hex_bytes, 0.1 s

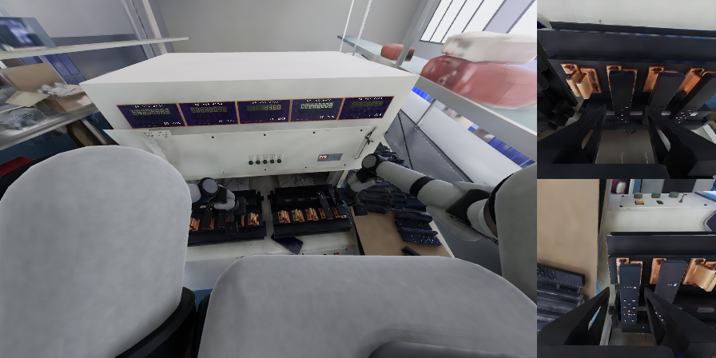R 353 593 408, 3 100 0, -100 3 -8, 54. L -149 589 367, -4 96 26, -99 -1 -11, 59. Base. Camera 715, 0 72 70, 100 0 0

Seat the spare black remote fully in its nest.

7FB81A7F87EA8007FB61C8067FC8048097FF808549800800800
